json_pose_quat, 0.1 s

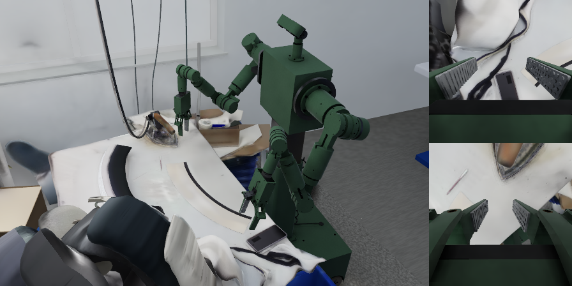R 435 -319 127, 2 3 -100, -75 -66 -4, 48. L 404 438 170, 32 1 -95, -1 -100 -1, 85. Camera 906 1477 1316, -28 -78 -56, -94 34 0
{"right": {"position": [0.435, -0.319, 0.127], "rotation": [0.020, -0.910, 0.413, -0.004], "gripper": 0.048}, "left": {"position": [0.404, 0.438, 0.170], "rotation": [0.006, -0.987, 0.004, -0.162], "gripper": 0.085}}

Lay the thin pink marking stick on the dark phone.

{"right": {"position": [0.478, -0.296, 0.112], "rotation": [0.034, -0.845, 0.533, 0.034], "gripper": 0.050}}
